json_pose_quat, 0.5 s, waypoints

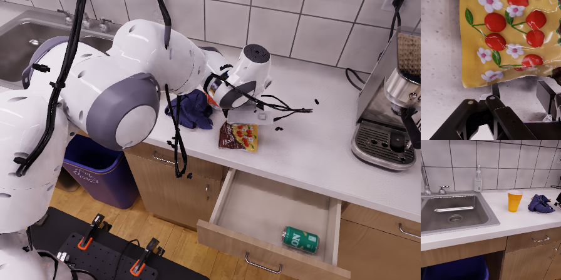R 689 -214 203, 22 12 -97, -39 92 3, 48. Camera 3 -385 942, 59 24 -77, 38 -92 0
{"arm": {"position": [0.689, -0.214, 0.203], "rotation": [0.120, -0.195, 0.973, 0.040], "gripper": 0.048}}

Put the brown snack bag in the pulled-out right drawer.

{"arm": {"position": [0.664, -0.228, 0.201], "rotation": [0.126, -0.165, 0.978, 0.022]}}
